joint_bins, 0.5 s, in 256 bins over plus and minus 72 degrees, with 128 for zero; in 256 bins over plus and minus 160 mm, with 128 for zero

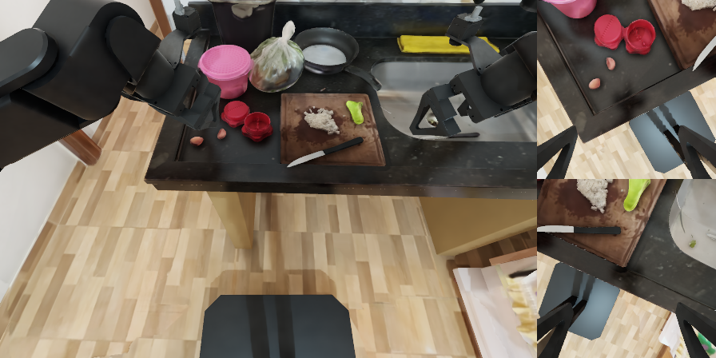R joints -47 57 47 -124 -64 -31 89, 495 -254 191, 30 13 -95, 40 -92 0, 99. L joints 57 -44 -62 123 59 40 -88, 517 160 193, 33 -18 -93, -48 -88 -1, 99. Torso joints 14. Base. Camera 217 26 479, 50 1 -86, 0 -100 -1

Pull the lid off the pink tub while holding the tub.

128 128 128 128 128 128 128 253 128 128 128 128 128 128 128 253 128 146 136 128
